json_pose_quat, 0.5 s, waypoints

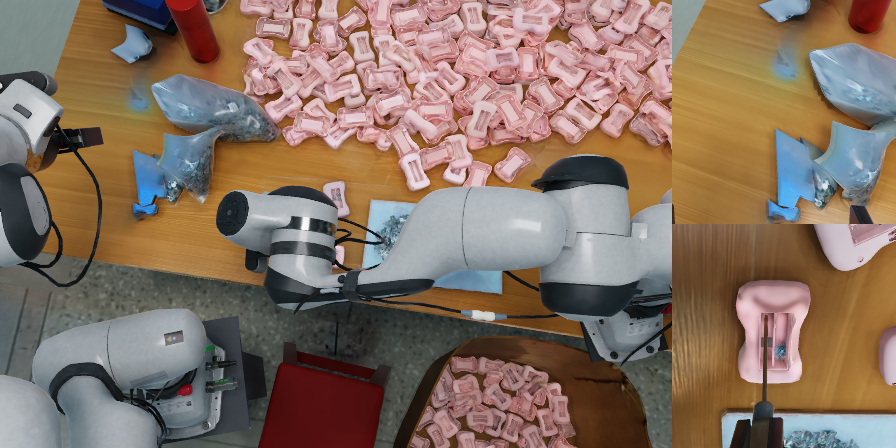R 165 133 101, -1 -39 -92, 98 -18 7, 13. L 345 531 388, 48 1 -88, 0 -100 -2, 90. Camera -94 159 1179, 28 -5 -96, -16 -99 0
{"right": {"position": [0.165, 0.133, 0.101], "rotation": [0.154, 0.756, 0.622, -0.130], "gripper": 0.013}, "left": {"position": [0.345, 0.531, 0.388], "rotation": [0.007, -0.969, 0.003, -0.246], "gripper": 0.090}}

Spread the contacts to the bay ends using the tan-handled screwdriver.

{"right": {"position": [0.162, 0.109, 0.124], "rotation": [0.149, 0.760, 0.617, -0.143], "gripper": 0.000}}
